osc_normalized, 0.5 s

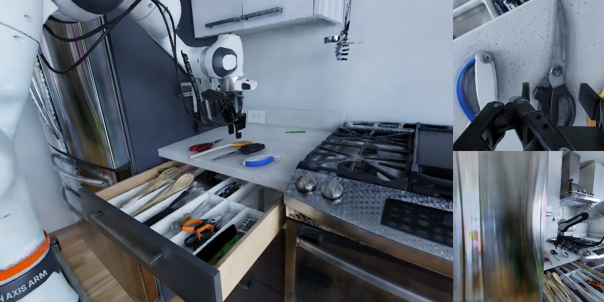R 680 69 98, 6 5 -100, 36 93 7, 57. Camera 37 -498 336, 68 65 -34, 67 -73 -7

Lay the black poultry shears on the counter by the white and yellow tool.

[0.004, -0.001, -0.001, 0.000, 0.000, 0.000, -0.31]
